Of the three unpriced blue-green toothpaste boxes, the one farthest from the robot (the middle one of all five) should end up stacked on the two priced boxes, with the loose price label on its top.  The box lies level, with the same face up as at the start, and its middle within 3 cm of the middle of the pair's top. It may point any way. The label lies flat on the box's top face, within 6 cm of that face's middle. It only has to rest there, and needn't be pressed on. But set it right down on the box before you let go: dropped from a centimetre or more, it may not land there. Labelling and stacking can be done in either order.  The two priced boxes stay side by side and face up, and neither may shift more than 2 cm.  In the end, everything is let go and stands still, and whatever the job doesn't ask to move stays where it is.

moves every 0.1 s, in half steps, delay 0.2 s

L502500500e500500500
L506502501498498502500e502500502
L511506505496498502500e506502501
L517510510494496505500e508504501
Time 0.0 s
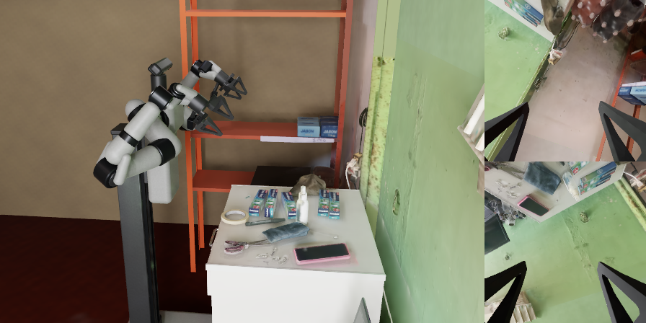C520 R488609629578563492538463585089e395638600 L501611755578562493474542587089e414640799

L522510514492492505500e510504501
L526514517491490507500e512504503
L530518521489490509500e514506502
L532522521489490509500e516506502
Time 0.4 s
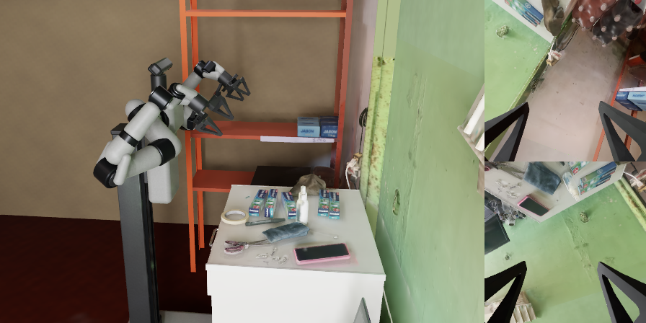C520 R488609629578563492538463585089e395638600 L505612757576565492470546584089e416641799

L536524520487488509500e518508502
L538530518485488512500e522508502
L540534516485488514500e525508503
L540536514485488514500e526508503
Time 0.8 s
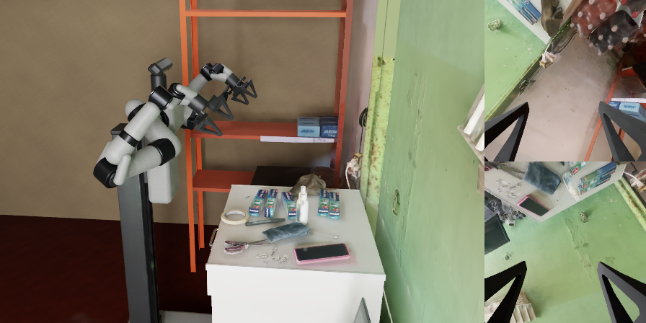C520 R488609629578563492538463585089e395638600 L512618761571569490461551577089e419642800

L541540510486488516500e528508501
L541546506486490518500e530508501
L540546502486490518500e532508501
L540548496488490517500e532508501
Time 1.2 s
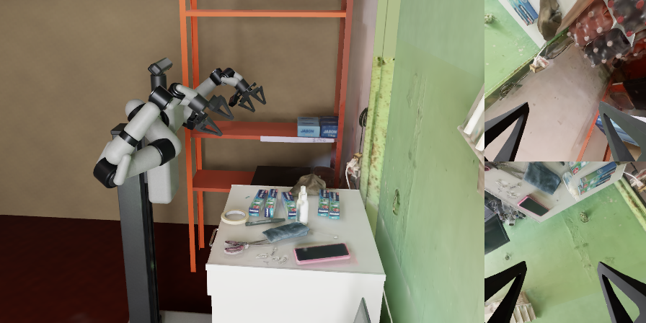C520 R488609629578563492538463585089e395638600 L520627763564576487449554567089e424644800

L537550488488490519500e534508498
L534552480488492519500e536508498
L531552475488492519500e536508496
L527554469490494519500e536506496
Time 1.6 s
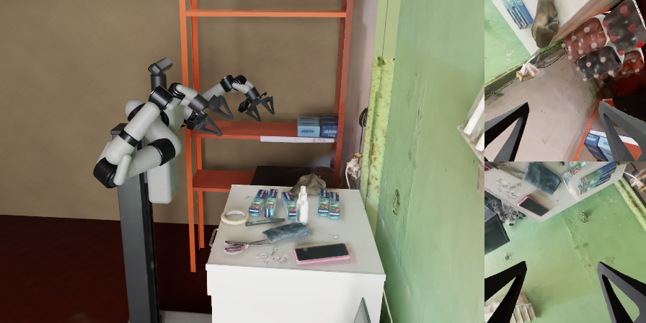C520 R488609629578563492538463585089e395638600 L528638762553583483437552558089e431646800

L524554461492496521500e538504494
L519552454492496521500e538502494
L513548448494496519500e537502492
L508546445496498519500e537502492
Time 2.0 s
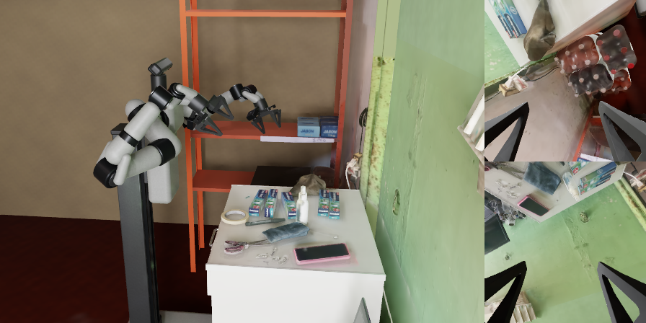C520 R488609629578563492538463585089e395638600 L533651755540589477427546551089e438647799

L502546439498500520500e537500490
L497542438498502518500e537498490
L491536435500502516500e535498488
L485536435502502516500e533496488
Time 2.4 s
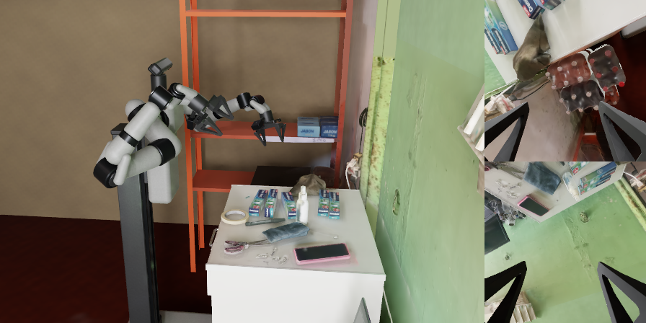C520 R488609629578563492538463585089e395638600 L534663743526593474421536549089e445648797

L479532434502504516500e533494488
L475530438504504516500e531494487
L472528441505506513500e529494487
L468524441505506512500e527492487
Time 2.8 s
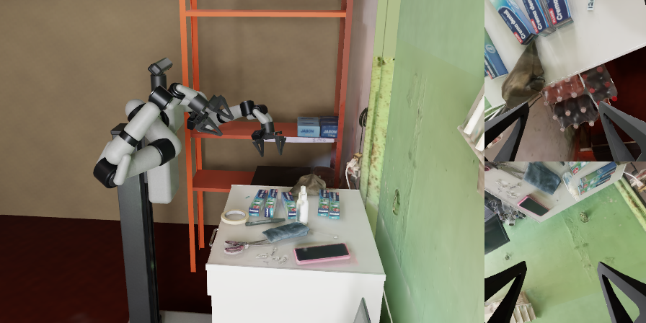C520 R488609629578563492538463585089e395638600 L530672730513596474418525551089e451647795

L466520445505506512500e525490489
L462518450505506510500e523490488
L463516454507506509500e521490490
L459516458507506507500e519490490
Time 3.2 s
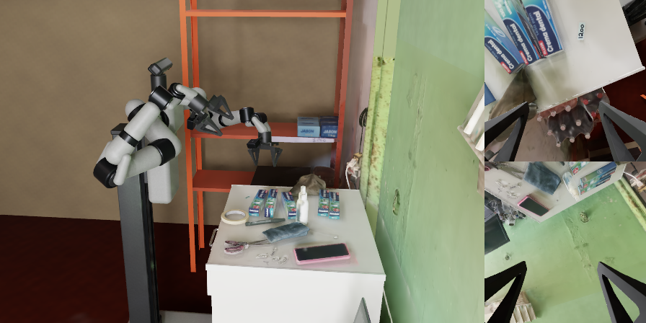C520 R488609629578563492538463585089e395638600 L523678718502597477418515556089e456646792

L462512464507506507500e517490490
L465510472507504505500e515490492
L467508473505504506500e513492493
L469508477504504504500e511492493
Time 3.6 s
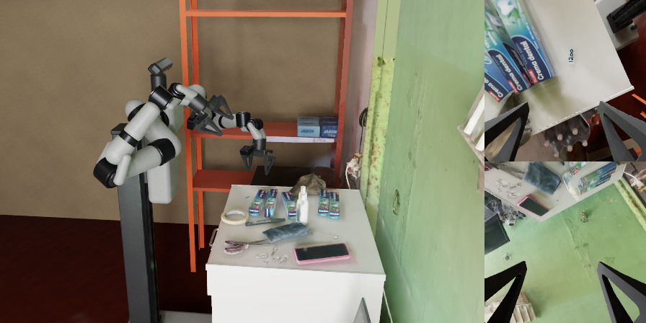C520 R488609629578563492538463585089e395638600 L514683710494598481420507560089e459645790

L472506481504504504500e509492493
L474504487504504502500e508492495
L481502490504502502500e508494495
L485500494e506496495
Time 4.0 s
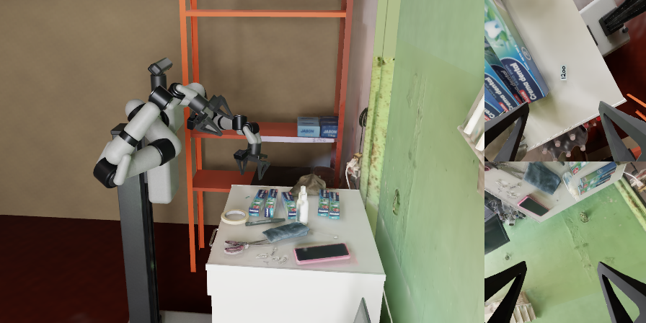C520 R488609629578563492538463585089e395638600 L508685706490598484422502562089e461643789

L494498497e504498498
Le502498498
hold
hold
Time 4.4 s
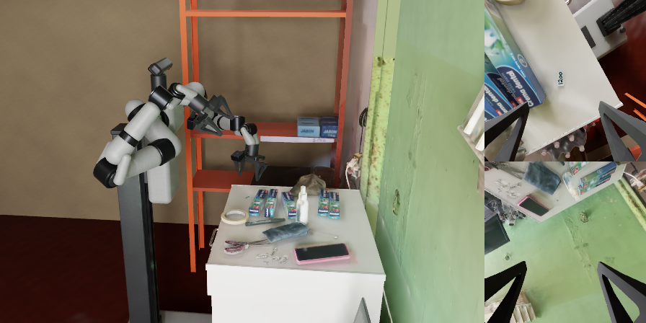C520 R488609629578563492538463585089e395638600 L506686704489598486422500563089e462643788

hold
hold
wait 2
L498506498504500500460
L498512496506500497460
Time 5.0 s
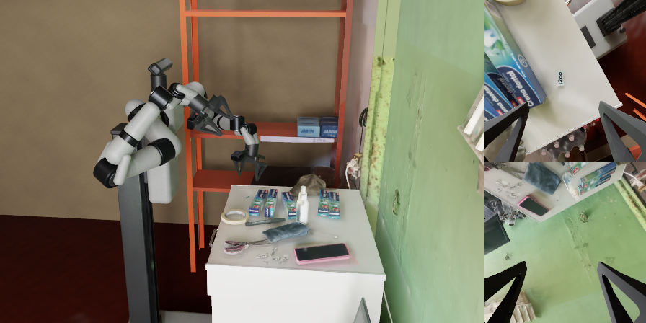C520 R488609629578563492538463585089e395638600 L505685704489598486422501563089e462643788

L499518490509500493460
L503524492511498491480e525468489
L501526488511500491500e529462487
L511520491511498487500
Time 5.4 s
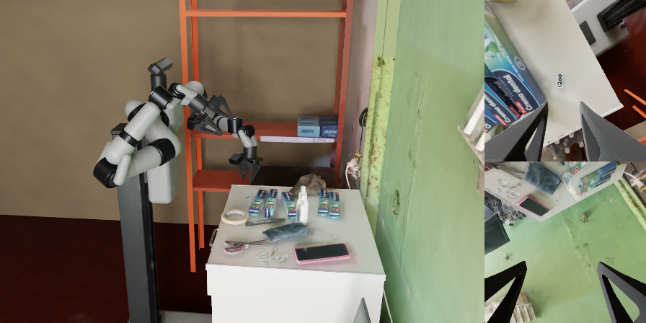C520 R488609629578563492538463585089e395638600 L504688703492599491422499563037e464642787

L511528489511498487500
L503536488507500491500e522488480
L503530494506500495500e521476486
L512516497
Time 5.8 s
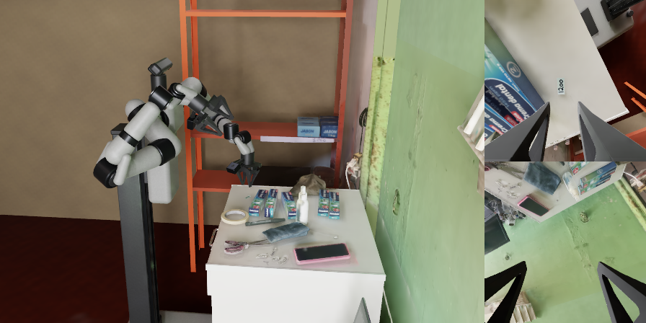C520 R488609629578563492538463585089e395638600 L503694701498600499422499563035e468638784

L514516497
L504522498
L500524500e512476495
L502522498e515468494
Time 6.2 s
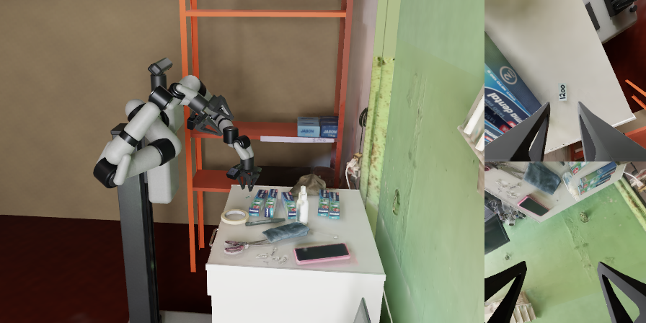C520 R488609629578563492538463585089e395638600 L504698700500600501422499563035e471635782

L510512501
L512510499
L504514500
L502512500e508486495
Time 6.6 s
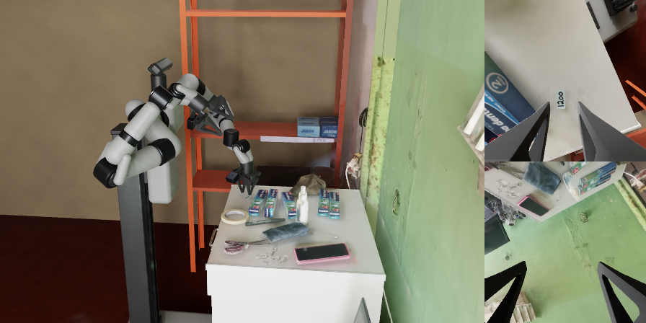C520 R488609629578563492538463585089e395638600 L504701700500600501422499563035e472632781

L500508498e508486497
L506498499
L510498499
L508500499
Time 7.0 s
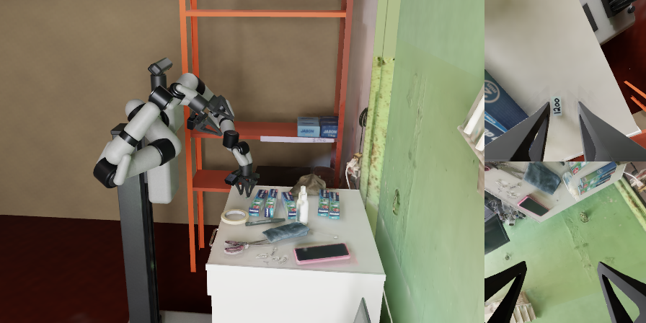C520 R488609629578563492538463585089e395638600 L502704700498600501423498563035e473631780

L508500499
L506500499
L504500500
hold
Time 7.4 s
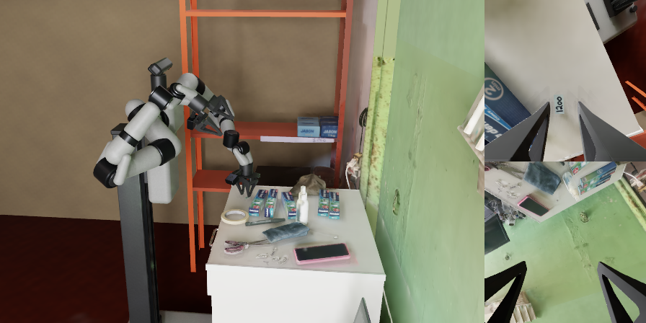C520 R488609629578563492538463585089e395638600 L503703700499600501422499563035e473631780

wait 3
L500502500
L502506500
L502508500
L500506500
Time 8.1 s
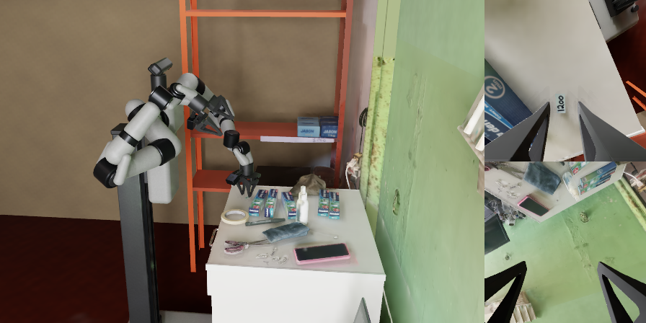C520 R488609629578563492538463585089e395638600 L504704700500600501422499563035e473631780

L498508500e506486495
L498508500e508486495
L498506500
L496506498
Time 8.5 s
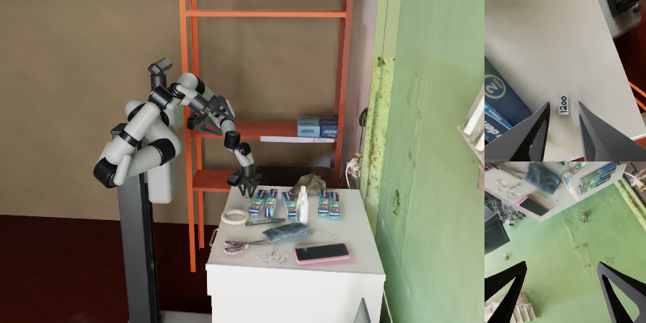C520 R488609629578563492538463585089e395638600 L505705700500600500422500562035e473631780

L494510501
L494510501
L494510501
L492512499
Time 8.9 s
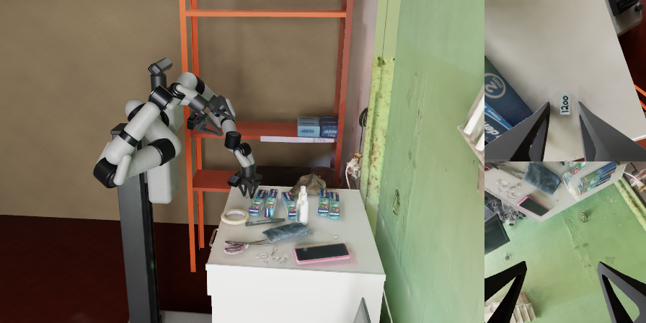C520 R488609629578563492538463585089e395638600 L506705700501600500422500562035e474630779

L500500500500500500500
hold
L498500500
L496498500
L494498503
L494498503
L494500501
L496502500
L496502500500500500495
L496502500500500500495
L496502500500500500489
L496504500500502502492
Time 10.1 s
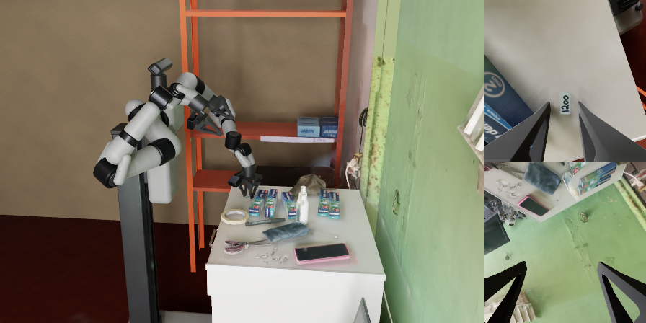C520 R488609629578563492538463585089e395638600 L506705700501600501421501562032e474630779

L494504501500502502487
L496502500500502500492
L498502500500500500489e504490498
L498502500500500500494e504490498
